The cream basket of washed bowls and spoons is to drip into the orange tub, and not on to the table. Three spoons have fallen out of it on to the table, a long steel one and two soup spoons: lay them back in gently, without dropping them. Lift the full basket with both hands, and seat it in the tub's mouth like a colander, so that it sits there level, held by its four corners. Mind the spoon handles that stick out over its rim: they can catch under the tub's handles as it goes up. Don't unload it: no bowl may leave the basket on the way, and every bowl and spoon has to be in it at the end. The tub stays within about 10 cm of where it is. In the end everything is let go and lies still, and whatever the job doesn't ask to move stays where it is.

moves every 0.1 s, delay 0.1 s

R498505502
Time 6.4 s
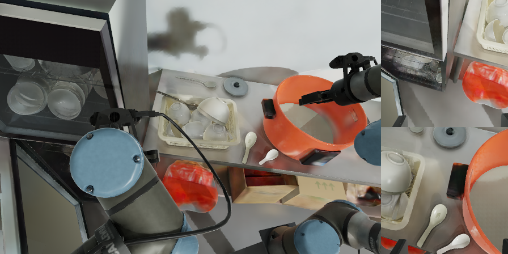C555 R619628375492587548598498520087 L479628314489589545598501521088

R491518507499503501500
R482537514498506501500
R472557519497510502500
R466574519497512502500
R463586515497514503500
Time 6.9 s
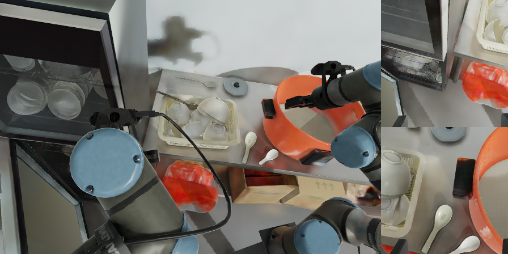C555 R612643380494589546599501511087 L479628314489589545598501521088

R464594508497515502500
R468598499498516502500
R474597490499516502500
R481591483500515502500
R489582479501514502500
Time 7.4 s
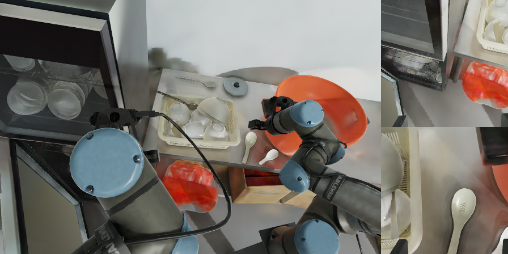C555 R598686381502590544599504487087 L479628314489589545598501521088

R496570477501513501500
R502556479502511501500
R504540483501508501500
R503524489501505501500
R501510495
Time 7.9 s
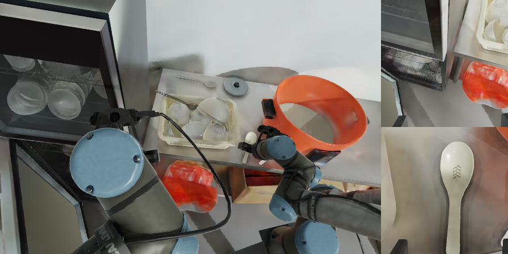C555 R597713372508589544595507470087 L479628314489589545598501521088

hold
hold
hold
hold
R501505503500500500460
R501510506500500500460
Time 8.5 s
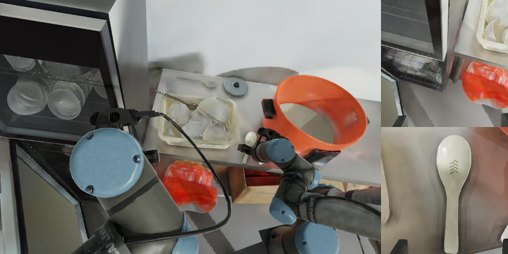C555 R597714371508589545595507469087 L479628314489589545598501521088

R502515508500500500460
R502515508500500500469
R502515507500500500485
R502515507500500500493
R502515507
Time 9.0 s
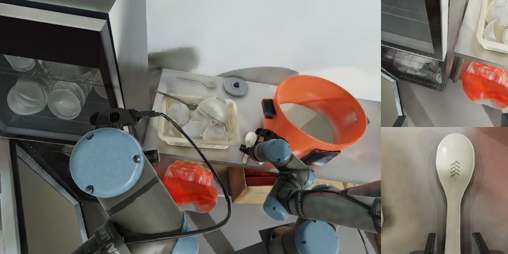C555 R598720374508589545595507469037 L479628314489589545598501521088

R502514507
R502514507
R501514507
R501510504
R500508504
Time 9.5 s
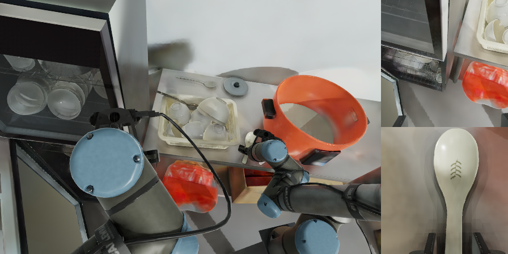C555 R599727378508589545595507469037 L479628314489589545598501521088

R501507504
R501509504
R500508504
R500504502500500500462
R500501501500500500463
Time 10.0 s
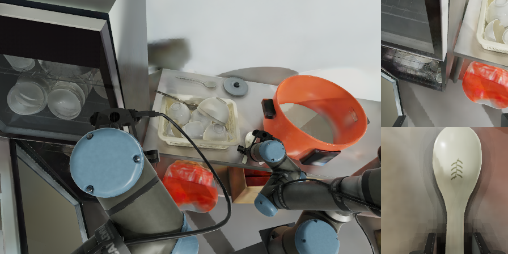C555 R599730379508589545595507469036 L479628314489589545598501521088

R500498499500500500465
R500499499500500500481
R500499500500500500483
R500500500500500500483
R499495498500500500483
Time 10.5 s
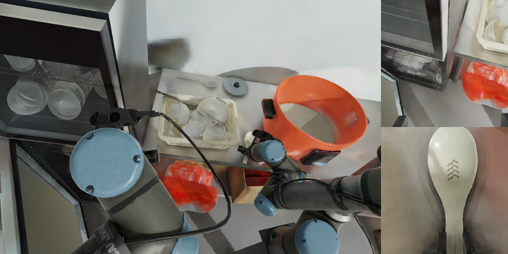C555 R599730379508589545595507469017 L479628314489589545598501521088

R499489495
R498485493
R498485492
R498486492
R499485492
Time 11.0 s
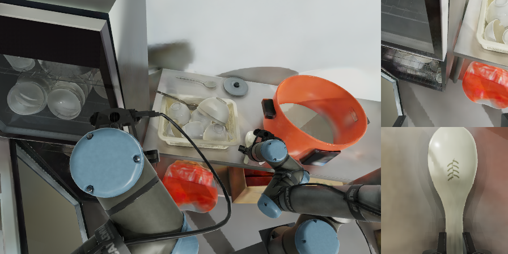C555 R598725377508589545595507469017 L479628314489589545598501521088

R499485493
R499487493
R498487494
R498486493
R498484493
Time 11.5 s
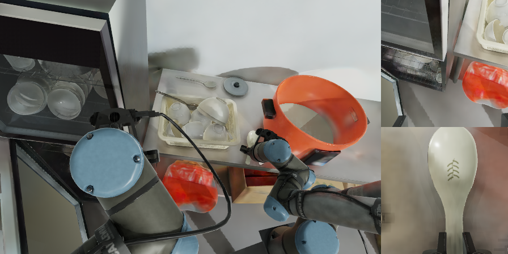C555 R598719373508589545595507469017 L479628314489589545598501521088

R498484493
R498485493
R498485493
R498485493
R498485494
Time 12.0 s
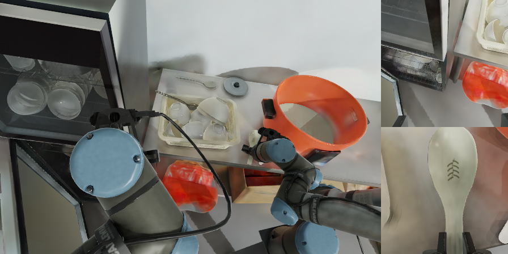C555 R597712370508589545595507469017 L479628314489589545598501521088

R498486493
R498485493
R498485493
R498484493
R498485493
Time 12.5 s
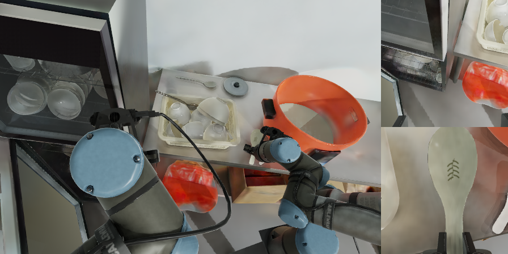C555 R597706367508589545595507469017 L479628314489589545598501521088

R498484493
R499489495
R499494497
hold
hold
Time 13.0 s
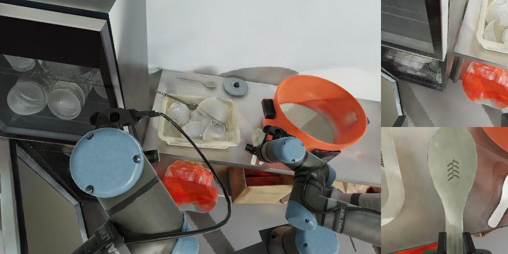C555 R596701364508589545595507469017 L479628314489589545598501521088

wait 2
R499499500500499500490
R497498501499498499490
R493497502498495499490
R489496502496493498490
R485495503495490498490
R481494504495488497490
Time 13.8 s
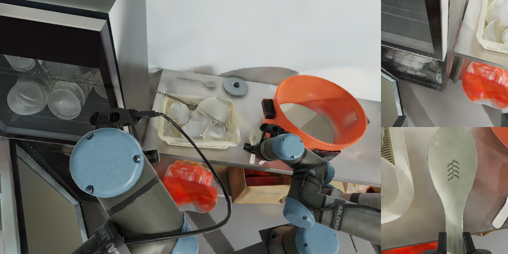C555 R593700365506590543597505475017 L479628314489589545598501521088

R478493505494486497490
R474493507494484497490
R471492508493483498490
R468493510493481498490
R466492512493479499490
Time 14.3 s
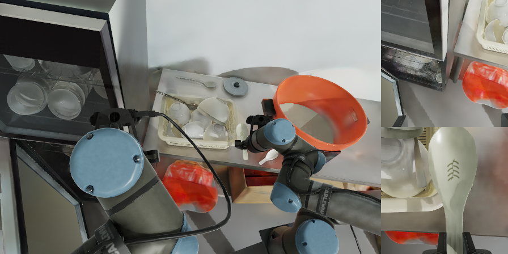C555 R582696368501594535600499499017 L479628314489589545598501521088

R464493514494477499490
R463493516494476500490
R461494518494475500490
R460495520494475501490
R459496522495474502490
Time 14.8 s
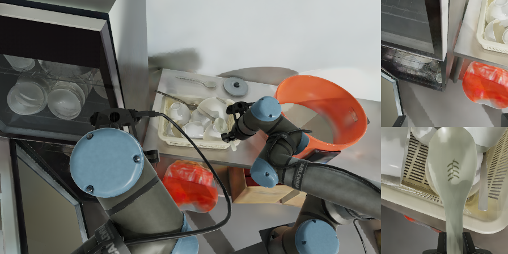C555 R563693376490597523592500539017 L479628314489589545598501521088

R459498524496474503490
R460499526497473504490
R461500526498473504490
R462501527499473505490
R464502528500475506490
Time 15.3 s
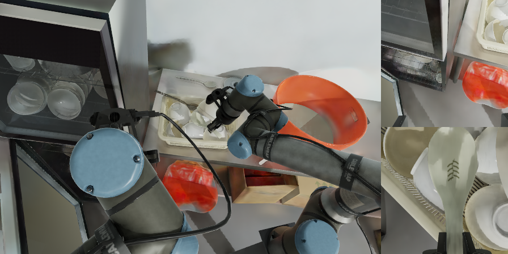C555 R546692386478597512571507571017 L479628314489589545598501521088

R466504529501476507490
R469504529501476507490
R471506528502477507490
R474506528502479507490
R476507526503481507490
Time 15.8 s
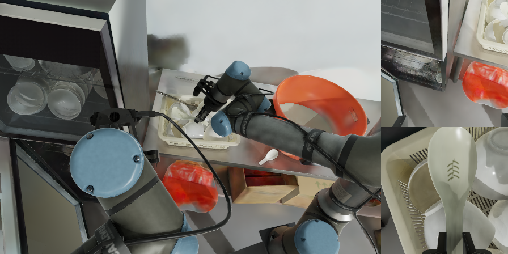C555 R530694399464593502535511593017 L479628314489589545598501521088

R479506525503482506490
R482506522503484506490
R485506519503486505490
R488506516503489505490
R491505513503491504490
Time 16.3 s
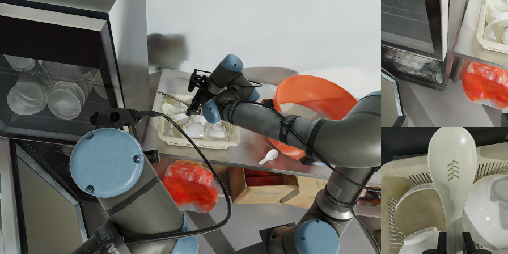C555 R522696408456590497512509599017 L479628314489589545598501521088

R494504510502493503490
R496503506501496502490
R499502503
hold
hold
